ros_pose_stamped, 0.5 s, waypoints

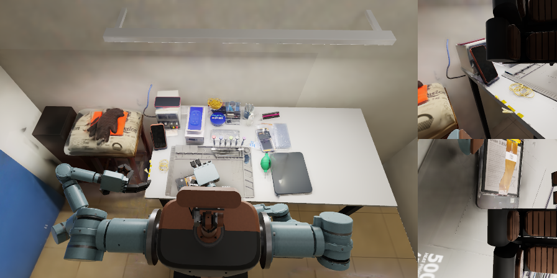R 373 69 41, -2 6 -100, -100 4 3, 109, tips -76 -54 120, -108 -176 112, -84 -190 108, -14 -81 61, 5 -92 53. L 352 411 125, 92 -2 -39, -1 -100 2, 147, tips -81 47 121, -118 210 87, -92 222 82, -12 82 61, 8 92 53. Camera -177 -11 1271, 54 2 -84, 3 -100 -1
right_pose: {position: {x: 0.3734, y: 0.0693, z: 0.0412}, orientation: {x: -0.691, y: 0.722, z: 0.029, w: 0.010}}
right_gripper: {position: 0.1089}
right_thumb: {thumb_x: -0.0762, thumb_y: -0.0538, thumb_z: 0.1201}
right_index: {index_x: -0.1075, index_y: -0.1758, index_z: 0.1122}
right_middle: {middle_x: -0.0841, middle_y: -0.1900, middle_z: 0.1078}
right_ring: {ring_x: -0.0141, ring_y: -0.0815, ring_z: 0.0614}
right_little: {little_x: 0.0054, little_y: -0.0918, little_z: 0.0527}
left_pose: {position: {x: 0.3517, y: 0.4109, z: 0.1247}, orientation: {x: 0.833, y: 0.001, z: 0.553, w: 0.011}}
left_gripper: {position: 0.1467}
left_thumb: {thumb_x: -0.0808, thumb_y: 0.0470, thumb_z: 0.1206}
left_index: {index_x: -0.1181, index_y: 0.2104, index_z: 0.0868}
left_middle: {middle_x: -0.0923, middle_y: 0.2223, middle_z: 0.0821}
left_ring: {ring_x: -0.0120, ring_y: 0.0821, ring_z: 0.0610}
left_little: {little_x: 0.0083, little_y: 0.0916, little_z: 0.0529}

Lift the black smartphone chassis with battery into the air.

right_pose: {position: {x: 0.3752, y: 0.0660, z: 0.0189}, orientation: {x: -0.689, y: 0.725, z: 0.025, w: 0.007}}
right_gripper: {position: 0.0893}
right_thumb: {thumb_x: -0.0754, thumb_y: -0.0583, thumb_z: 0.1180}
right_index: {index_x: -0.0997, index_y: -0.1622, index_z: 0.1168}
right_middle: {middle_x: -0.0768, middle_y: -0.1767, middle_z: 0.1130}
right_ring: {ring_x: -0.0141, ring_y: -0.0815, ring_z: 0.0616}
right_little: {little_x: 0.0054, little_y: -0.0918, little_z: 0.0528}
left_pose: {position: {x: 0.3497, y: 0.4118, z: 0.1228}, orientation: {x: 0.833, y: 0.002, z: 0.553, w: 0.011}}
left_middle: {middle_x: -0.0924, middle_y: 0.2223, middle_z: 0.0821}
